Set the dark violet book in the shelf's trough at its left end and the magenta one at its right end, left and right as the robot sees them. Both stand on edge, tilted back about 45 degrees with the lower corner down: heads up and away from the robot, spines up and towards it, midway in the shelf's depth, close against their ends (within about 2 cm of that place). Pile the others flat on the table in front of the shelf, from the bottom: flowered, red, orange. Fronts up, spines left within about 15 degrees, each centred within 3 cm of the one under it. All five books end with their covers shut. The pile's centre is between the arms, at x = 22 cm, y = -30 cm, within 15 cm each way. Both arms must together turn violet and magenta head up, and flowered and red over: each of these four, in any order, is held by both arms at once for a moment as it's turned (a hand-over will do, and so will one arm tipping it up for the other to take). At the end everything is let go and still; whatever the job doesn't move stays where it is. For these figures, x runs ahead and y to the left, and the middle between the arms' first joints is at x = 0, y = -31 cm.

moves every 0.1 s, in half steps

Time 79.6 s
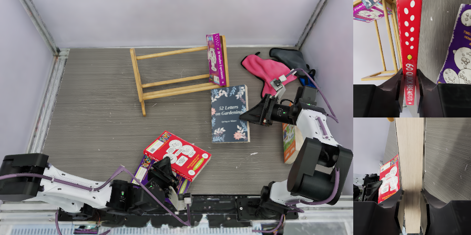C561 R555706364415530544546584530022 L494717325560537571489592462016

R452536511522502505490 L528456524470484452490
R439550505499498515490 L532446523470486446490
R428558501477496518490 L534440524471486442490
R424566500462494519490 L534436526473488441490
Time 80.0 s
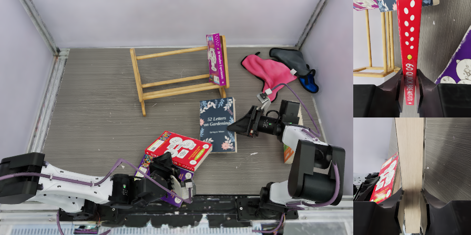C561 R544720358412527539537591520022 L496716330558538572509585448016

R432560503462496513490 L534432524475490437490
R442548504467498510490 L534426526477492436490
R460532512484502505490 L535420527478494432490
R473522518495502503490 L538410525480496428490
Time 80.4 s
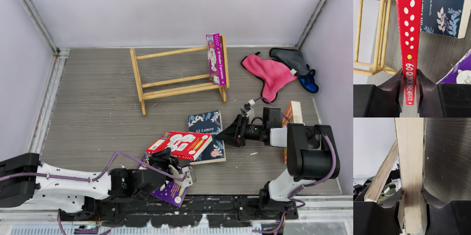C561 R536730354409531529531595496022 L496714334559537572527575440016

R484522522506502500490 L542404527483500425490
R490522524513502498490 L542400525485504423490
R492518523517500493490 L542398525490508423490
R494512523519500487490 L539398523492512423490
